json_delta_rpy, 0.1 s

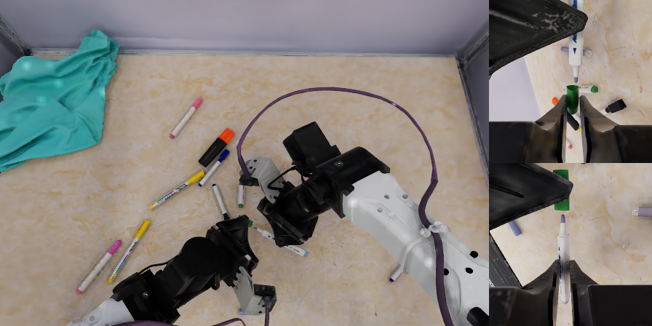R 268 -79 86, -18 53 -83, 81 -40 -43, 12. L 288 -11 86, 49 -69 -53, -52 25 -81, 11. Camera 163 -17 747, 36 1 -93, 1 -100 -1

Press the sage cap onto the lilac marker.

{"right": {"grip": 0.00}, "left": {"position": {"x": -0.5, "y": 0.3, "z": -0.4}, "grip": 0.00}}
